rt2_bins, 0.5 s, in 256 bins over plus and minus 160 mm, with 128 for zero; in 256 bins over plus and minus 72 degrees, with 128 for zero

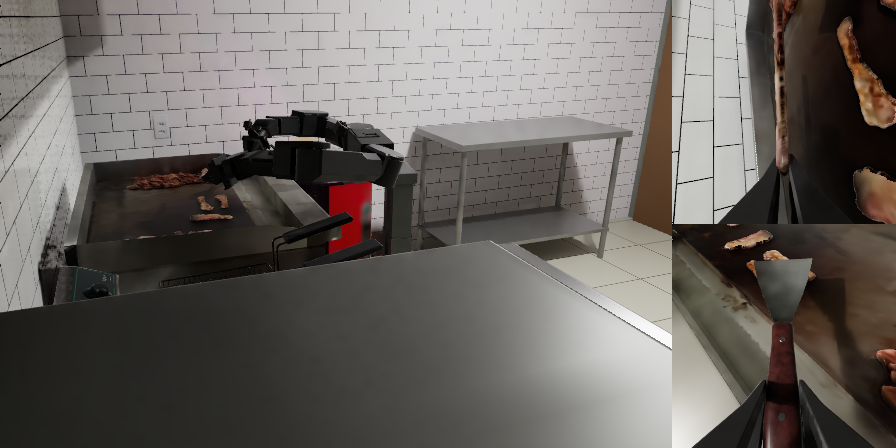R 528 -223 461, 39 72 -58, 86 -51 -6, 24. L 665 119 487, 77 -52 -36, -37 8 -93, 6. Base. Camera 516 1983 995, -14 -93 -34, -99 14 0

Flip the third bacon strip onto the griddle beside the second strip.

0 127 82 143 127 130 125 255 123 116 142 136 133 134 254 128 128 128
